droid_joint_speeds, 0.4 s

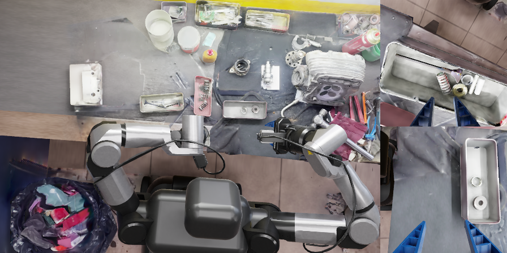R joints 51 -111 -76 -119 51 -73 31, 304 -232 129, 11 41 -91, 99 6 15, 44. L joints 53 167 89 -117 -61 -72 -24, 270 46 64, 0 0 -100, -47 88 0, 21. Camera 246 44 1403, 4 0 -100, 8 -100 0

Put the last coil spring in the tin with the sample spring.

[-0.01, 0.00, 0.00, 0.00, 0.00, -0.01, 0.02, 0.56, 0.03, 0.02, -0.03, -0.02, -0.05, 0.05, -0.03, 0.80]
